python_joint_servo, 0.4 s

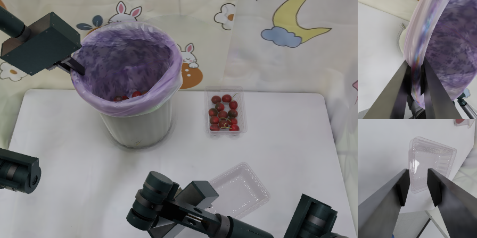R joints -58 108 21 -91 -8 134 19, 294 -69 106, 34 -41 -85, 57 -63 53, 26. L joints -134 -96 98 -97 -33 124 -48, 555 265 277, 12 -46 -88, 23 -85 48, 8. Camera 63 -33 942, 49 5 -87, 10 -100 0
right.servo_j([-1.016, 1.886, 0.369, -1.593, -0.135, 2.339, 0.324])
right.gripper.move(0.026)
left.servo_j([-2.344, -1.668, 1.707, -1.685, -0.576, 2.157, -0.831])
left.gripper.move(0.008)

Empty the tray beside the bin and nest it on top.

right.servo_j([-0.887, 1.662, 0.638, -1.780, 0.299, 2.240, -0.230])
right.gripper.move(0.025)
left.gripper.move(0.003)
